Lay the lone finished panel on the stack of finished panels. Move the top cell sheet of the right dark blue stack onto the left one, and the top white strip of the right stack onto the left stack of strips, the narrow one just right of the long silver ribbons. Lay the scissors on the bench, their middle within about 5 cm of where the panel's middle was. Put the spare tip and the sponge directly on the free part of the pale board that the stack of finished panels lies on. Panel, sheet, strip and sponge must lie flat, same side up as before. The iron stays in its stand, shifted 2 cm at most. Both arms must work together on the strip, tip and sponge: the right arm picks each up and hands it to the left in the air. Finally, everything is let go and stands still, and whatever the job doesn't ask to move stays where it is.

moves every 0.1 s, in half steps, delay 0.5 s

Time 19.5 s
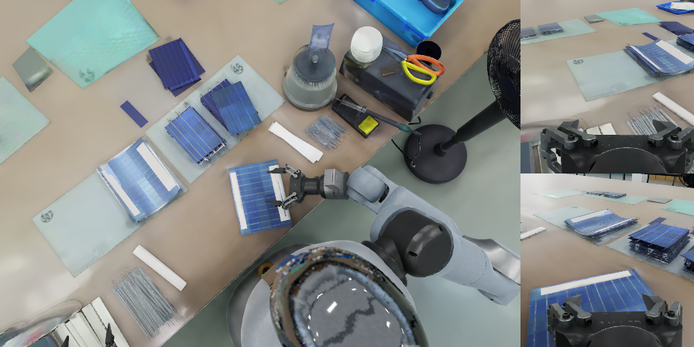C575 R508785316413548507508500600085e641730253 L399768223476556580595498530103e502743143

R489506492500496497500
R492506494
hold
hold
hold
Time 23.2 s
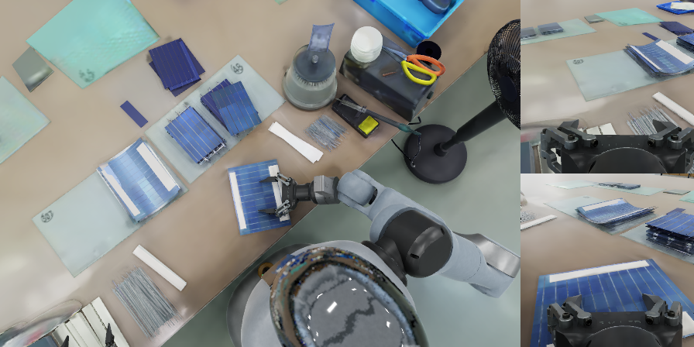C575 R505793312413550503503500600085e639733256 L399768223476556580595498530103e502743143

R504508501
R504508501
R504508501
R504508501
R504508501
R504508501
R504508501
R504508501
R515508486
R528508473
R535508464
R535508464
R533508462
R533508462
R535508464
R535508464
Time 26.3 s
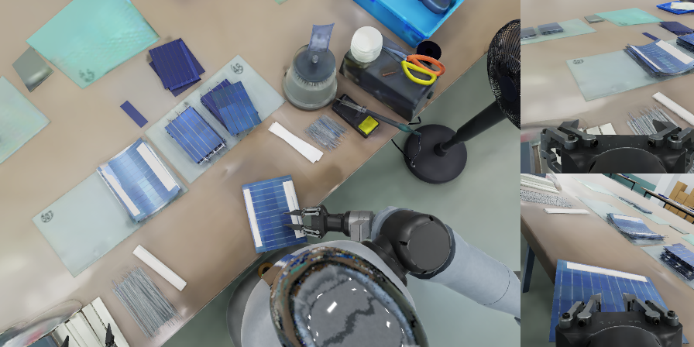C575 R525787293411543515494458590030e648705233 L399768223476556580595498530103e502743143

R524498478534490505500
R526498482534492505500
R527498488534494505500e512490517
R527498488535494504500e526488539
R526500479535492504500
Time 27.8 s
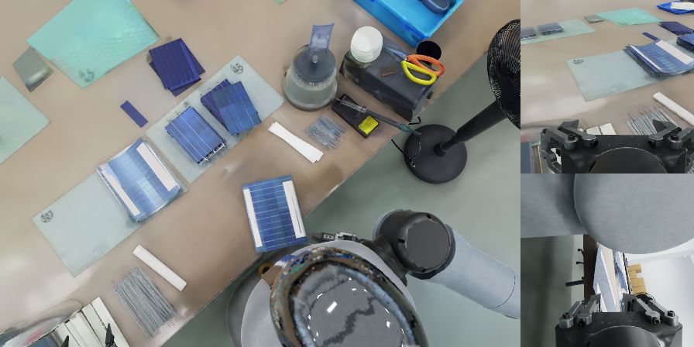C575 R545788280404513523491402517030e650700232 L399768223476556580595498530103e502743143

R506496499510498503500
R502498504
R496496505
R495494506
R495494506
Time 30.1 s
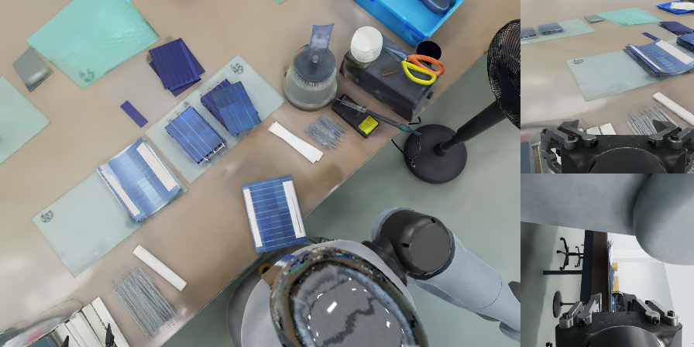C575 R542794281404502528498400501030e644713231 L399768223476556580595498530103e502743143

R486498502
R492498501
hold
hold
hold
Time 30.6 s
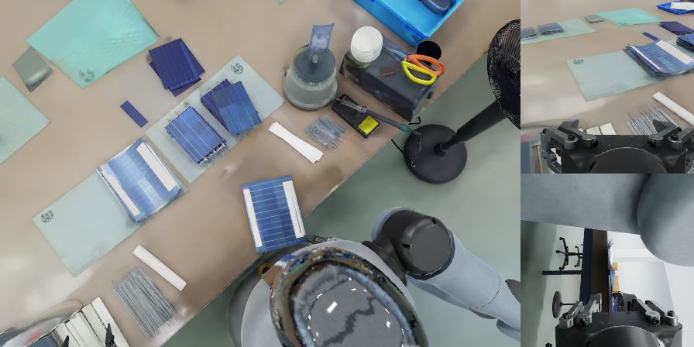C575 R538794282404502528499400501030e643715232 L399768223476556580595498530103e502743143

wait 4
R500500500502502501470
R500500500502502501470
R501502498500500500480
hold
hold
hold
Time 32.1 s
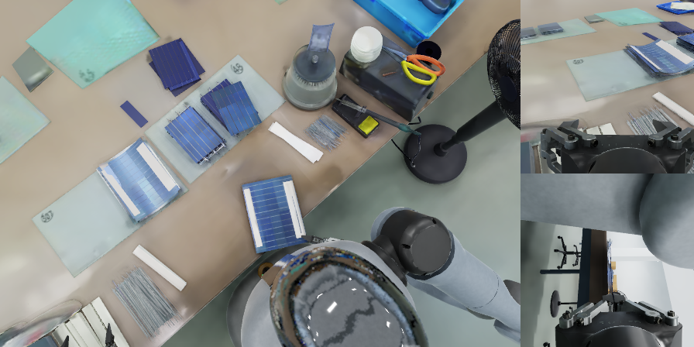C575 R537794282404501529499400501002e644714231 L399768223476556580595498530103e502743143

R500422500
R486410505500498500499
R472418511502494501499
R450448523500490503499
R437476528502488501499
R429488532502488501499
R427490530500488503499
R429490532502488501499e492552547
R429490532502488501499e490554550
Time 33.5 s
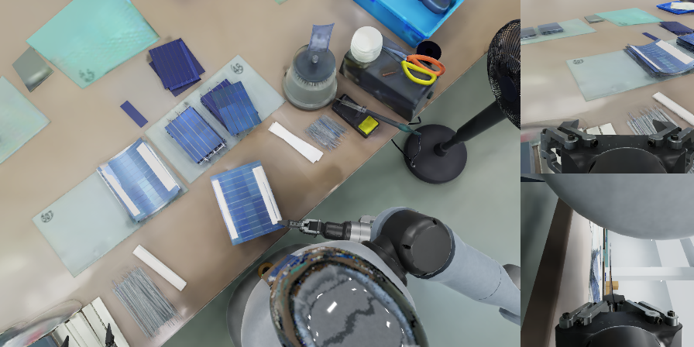C575 R515777292401502514498400501002e645719242 L399768223476556580595498530103e502743143

R456496519500492500499
R443500522500490500499e480540560
R432494531502488501499e474548578
R456498519500492500499
R456498519500492500499
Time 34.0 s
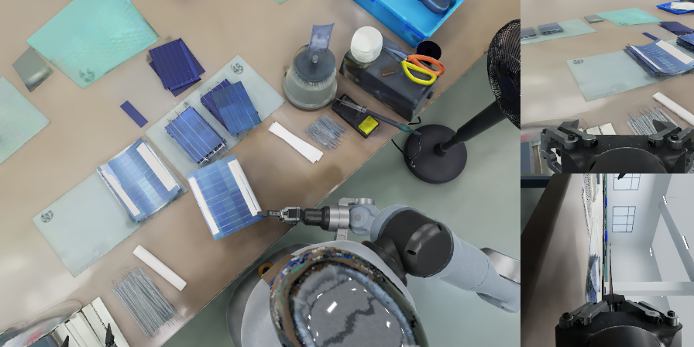C575 R502777297400503505497400501002e641730252 L399768223476556580595498530103e502743143

R442502521500488500498e468534569
R429494534502488501499e460538587
R456500522501492498499
R457500518500492500498
R443502520498488499499e459522572
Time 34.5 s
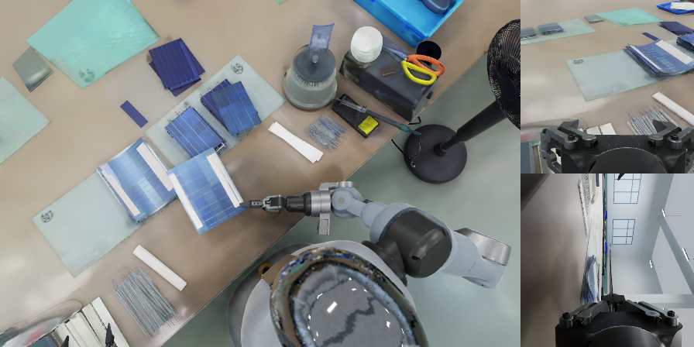C575 R491778302400504497496400501002e635738263 L399768223476556580595498530103e502743143

R429494532500488500499e448524589
R456500522503492500498
R456502519500492500499
R443504522498488499499e450510570
R428494533502488501498e438508589
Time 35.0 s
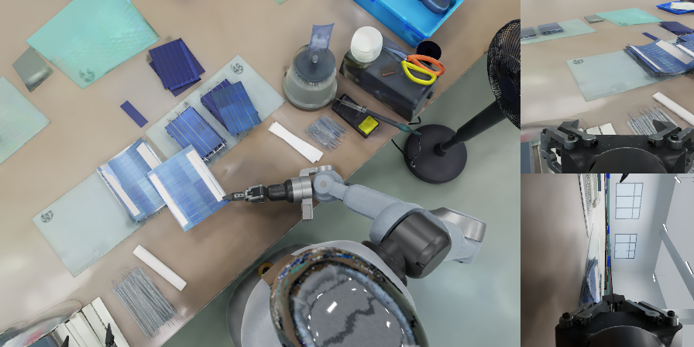C575 R475777309401503487497400501002e626746280 L399768223476556580595498530103e502743143

R458502523503494500498
R457502520500492500499
R447504518498490499499e446498562
R438494529500492500499e440490573
R453502522501492498499
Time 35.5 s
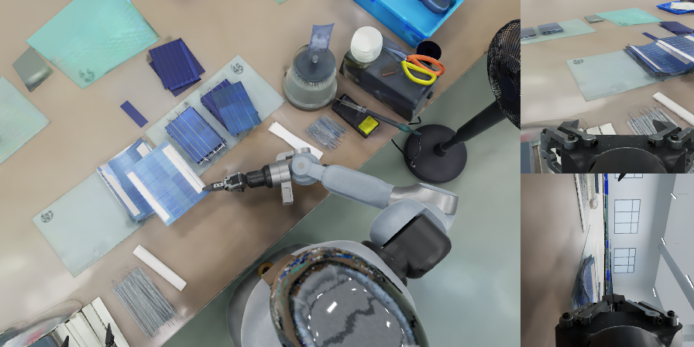C575 R462776315402503479497400499002e614749296 L399768223476556580595498530103e502743143

R476504512
R481510506500496497499e481484536
R483518502501496496499e482478544
R483516510504496495499
R485516506
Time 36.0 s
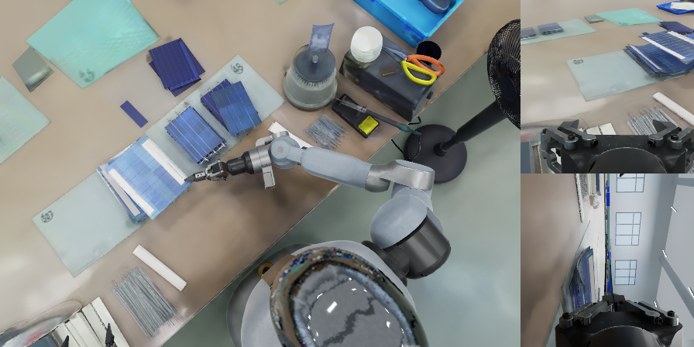C575 R451777320404504472496400499002e604748309 L399768223476556580595498530103e502743143

R486512505501498496499
R487510500e487482530
R486508502500498497499e487476538
R490514503
R492510504502498497499
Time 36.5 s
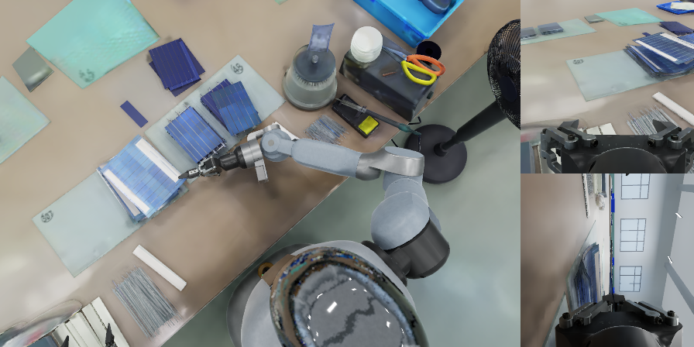C575 R447780322405507469493400498002e598745317 L399768223476556580595498530103e502743143

R494504501
R495500496e496492512
R496500495e498494509
hold
hold
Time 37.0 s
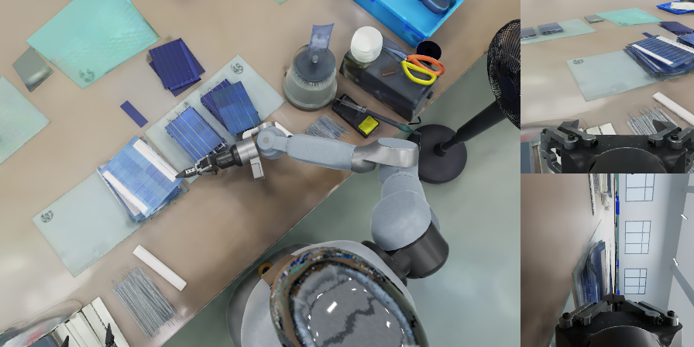C575 R445782323406510468490401497002e595743321 L399768223476556580595498530103e502743143

hold
hold
R500502497501500496540
R500504497503500492540
R500500500503500492536
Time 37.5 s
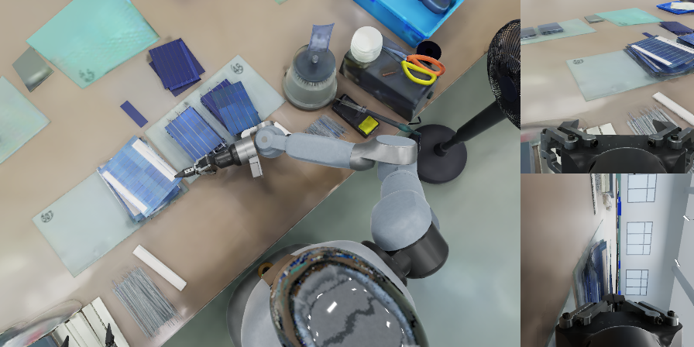C575 R444782323406511467490401497002e595742323 L399768223476556580595498530103e502743143

R499502502503500492517e505476524
R527500510502500494506e524466528
R556500519
R561480526501504498479
R553458520500508500478
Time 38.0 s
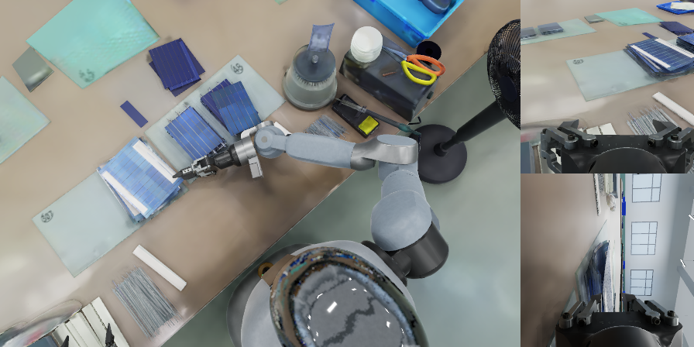C575 R444783323407515467486401496040e596741324 L399768223476556580595498530103e502743143

R551466528500518500484
R556492535500526497500e570464490
R548508523498520496500e553472490
R548506523500520497500
R554504535500528497500
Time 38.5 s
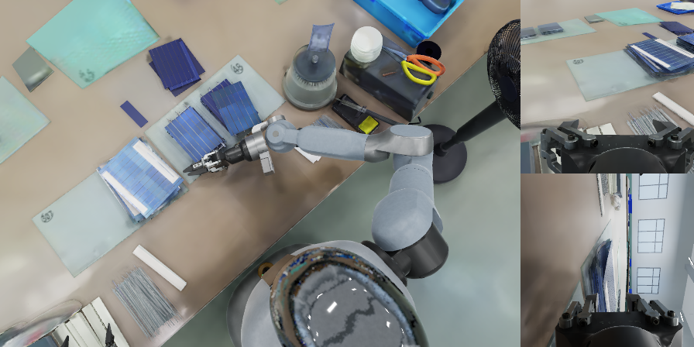C575 R456778329405517473484401496026e607733326 L399768223476556580595498530103e502743143

R551508528500522497500
R546506525498522499500
R554508538500528497500
R550510527500522497500
R547506528500522497500
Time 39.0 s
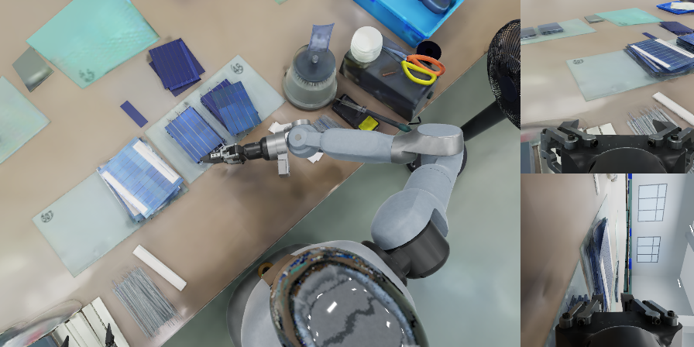C575 R468779338402519493481402500024e619726324 L399768223476556580595498530103e502743143

R554506538500528497500
R548508529498522496500e530488477
R548508526497522498500e525490476
R554506538498528499500
R547510528500522497500
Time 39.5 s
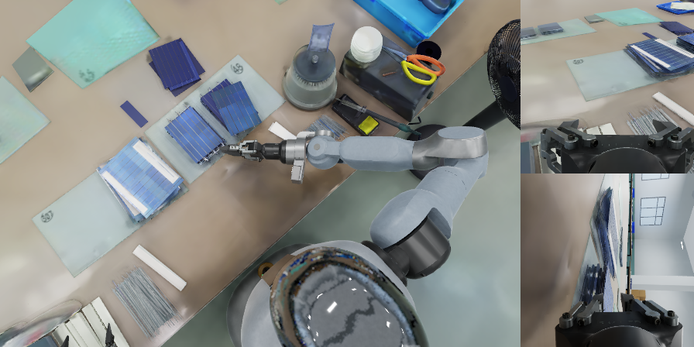C575 R481781347403520517481402504024e630720319 L399768223476556580595498530103e502743143

R546508529500522497500
R550508533498524499500
R548510529498522499500
R526506515500512497500
R520502513500510497500
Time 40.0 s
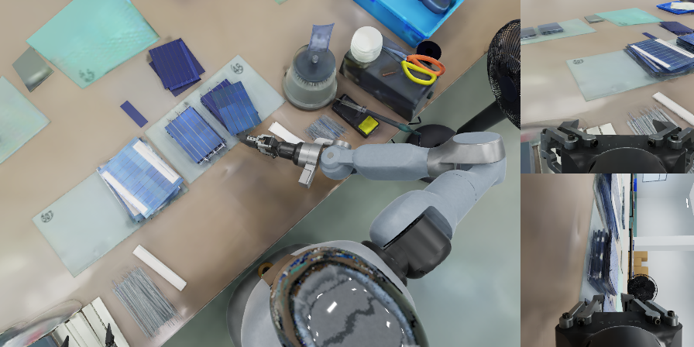C575 R494783356410521537481402509024e636717315 L399768223476556580595498530103e502743143

R522502517498512499500
R524506515498512499500
R520504513498510499500
R516502509498508499500
R511502508498506499500
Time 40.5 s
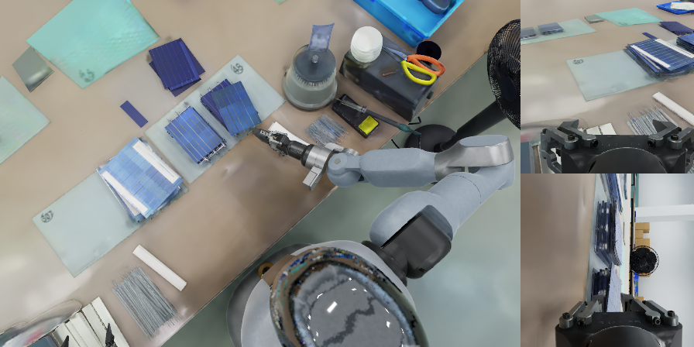C575 R502784361416522549481402511024e638715313 L399768223476556580595498530103e502743143

R511502508498506499500e507504488
R513502510498506499500e505504486
R512504507498506499500
R509504504
hold
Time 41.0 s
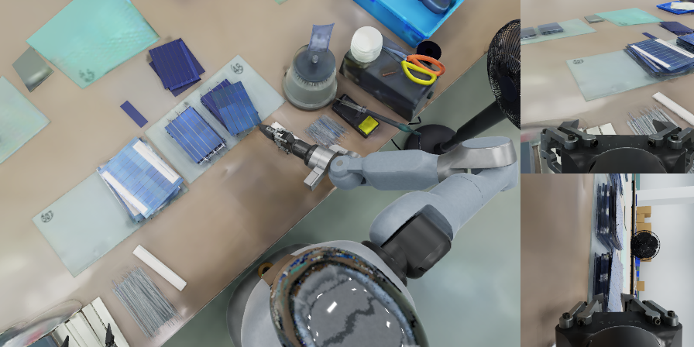C575 R507784365420523556482403513024e639715312 L399768223476556580595498530103e502743143

hold
hold
hold
R491502508
R485504514
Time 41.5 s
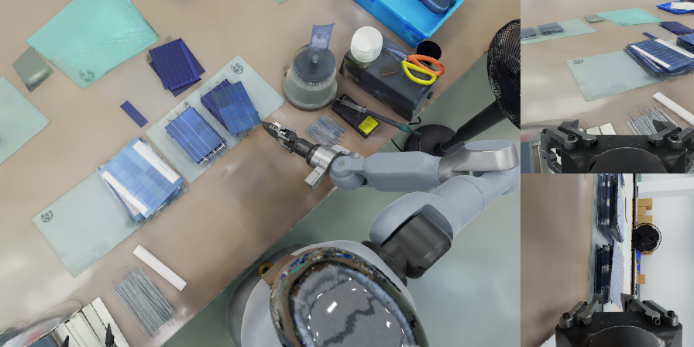C575 R509785366422523558482403514024e640716310 L399768223476556580595498530103e502743143

R484502515
R486504512
R487504510
R488504509
R488506509
R488506509
R494502505
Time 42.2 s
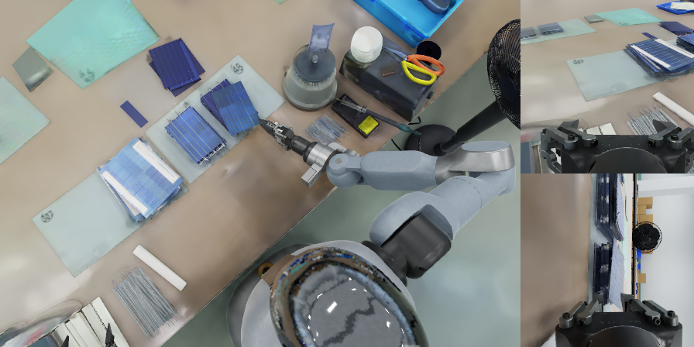C575 R506785369422523559482403515024e638718311 L399768223476556580595498530103e502743143

hold
hold
hold
R498502499500500500476
R498502499500500500476
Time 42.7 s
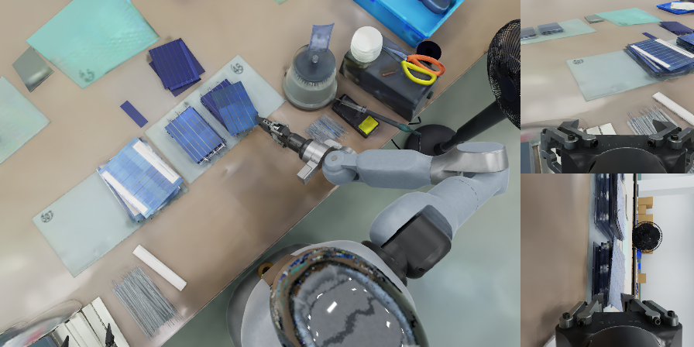C575 R503786371422523559482403515024e637720311 L399768223476556580595498530103e502743143

R500502500500500500486
R503504500500500500495
R503504500500500500495
R501504498
R501504498
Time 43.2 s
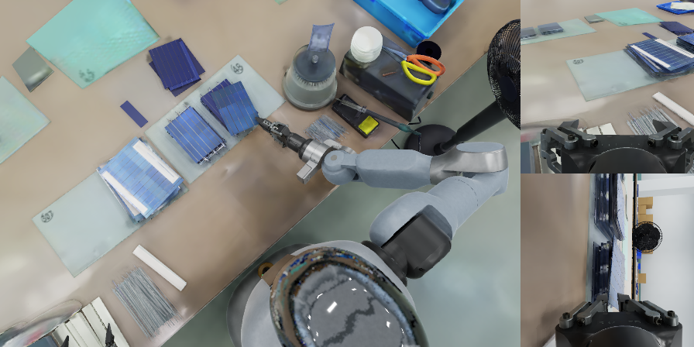C575 R503785371422523559482403514005e637720311 L399768223476556580595498530103e502743143

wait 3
R500490500507500510496
R500476500516500522496
R503486500512500514500
R503498502
R500496503
R500496503
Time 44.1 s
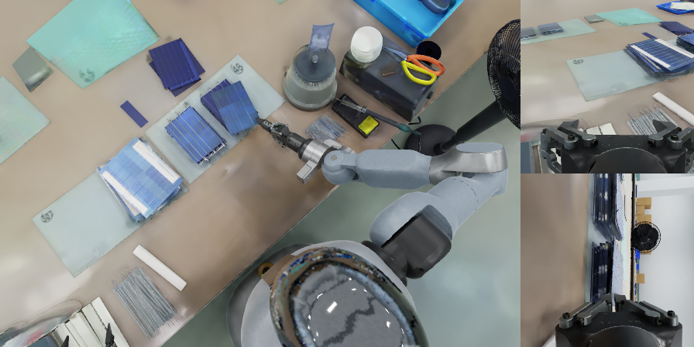C575 R503784371421519559485402512004e636721310 L399768223476556580595498530103e502743143

R500496503
R500496503
R500496503
R500496503
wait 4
R490480493502498504499
R481460486502498507499
R461468468504498505499
R446484455500496503499
R448494453
R447490458
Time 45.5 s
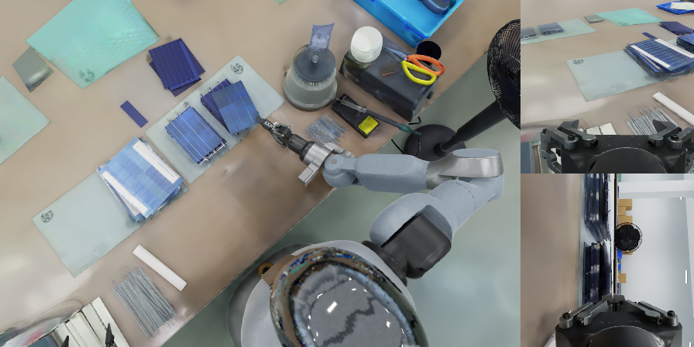C575 R503782371420510560492401506002e635724308 L399768223476556580595498530103e502743143

R443494452500498503499e475546474
R445494454e474546471
R450496460499498502499
R452494461
R455490464
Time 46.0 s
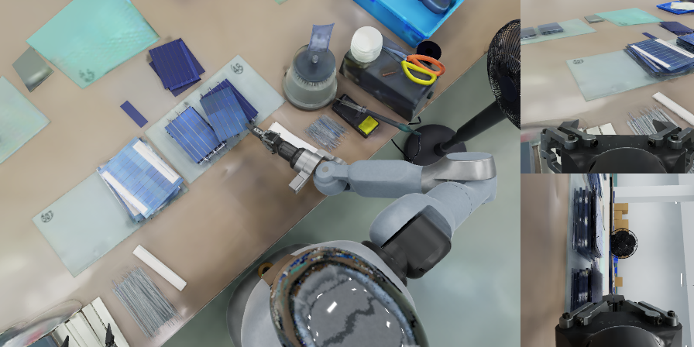C575 R491778361419509558493400505002e632730306 L399768223476556580595498530103e502743143

R464494471500498503499e480532470
R472502477e485532464
R484512485
R487516490
R487512490
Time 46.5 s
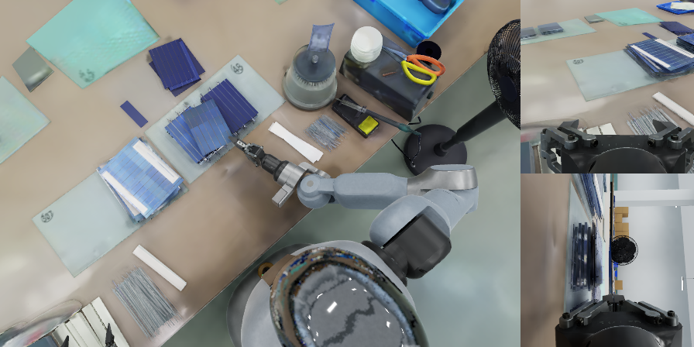C575 R481778352419509557493400505002e627738302 L399768223476556580595498530103e502743143

R486508489
R487506490e490518473
R489506492500498503499e491518468
R492510494
R495506496
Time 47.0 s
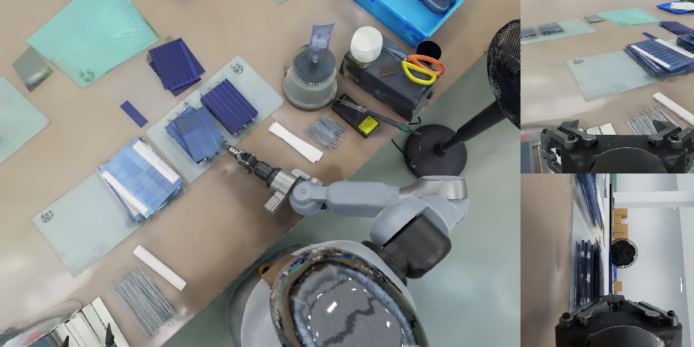C575 R477781348418508557493400505002e623743297 L399768223476556580595498530103e502743143

R495498496
R497496498
R497496498
R497496498
R497496498
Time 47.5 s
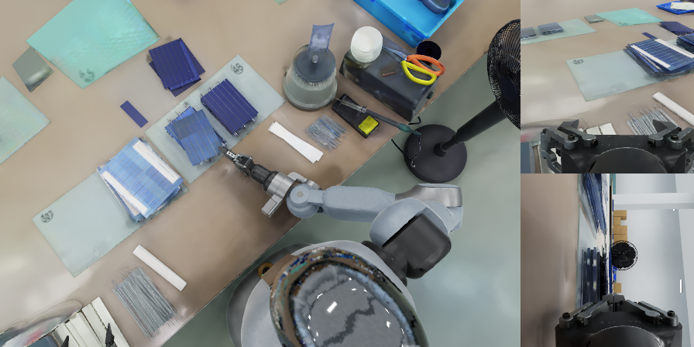C575 R475783347418508556494400505002e621746293 L399768223476556580595498530103e502743143

R497498498
R497498498
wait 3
R500502500498500496526
R500504500496500492526
R500500503496500492520
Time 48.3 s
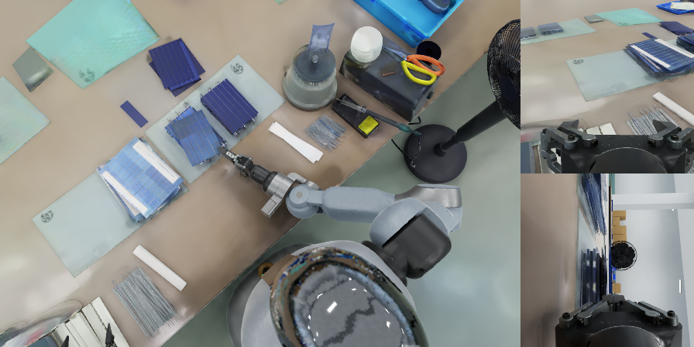C575 R475782346418507556494400505002e621746293 L399768223476556580595498530103e502743143

R500500503496500492505
R502502501495500494500e505502486
R500504500495500494500e503504482
R526502485496500495500
R547494470
R552470474496502499500e550470470
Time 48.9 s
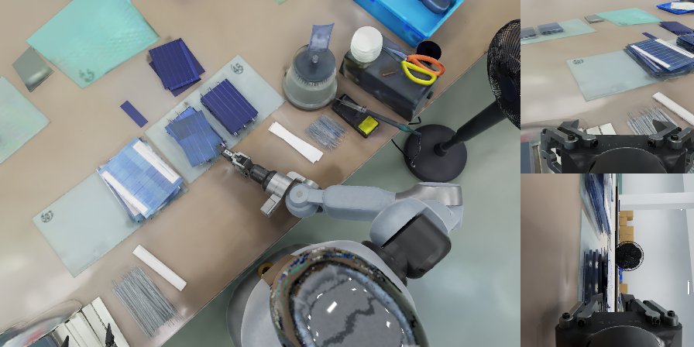C575 R474783346418513556489401508026e622745294 L399768223476556580595498530103e502743143

R541442486490504503500e544472468
R546448499481510508500
R558478506474514511500
R567498508470514513500
R567502510470514513500e538470449
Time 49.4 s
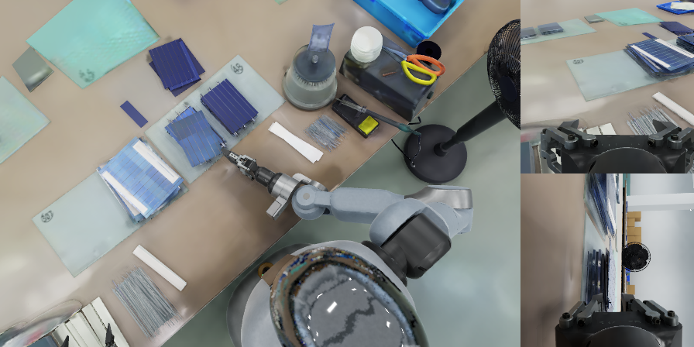C575 R482780342419518555487402512026e629741289 L399768223476556580595498530103e502743143

R567502510470516510500e535470446
R567500508469516512500
R564498508469514514500
R566502509469514512500
R563502510470514510500
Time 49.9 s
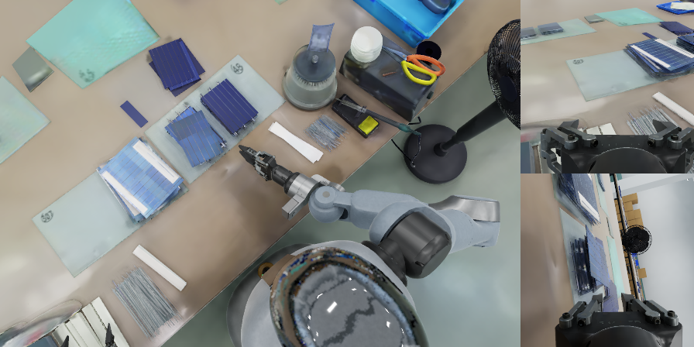C575 R497775344423523560500407536026e639733280 L399768223476556580595498530103e502743143

R560502507470514513500
R555506506470516513536
R551510506469516512536
R542510504469514512525
R541510506470514513508
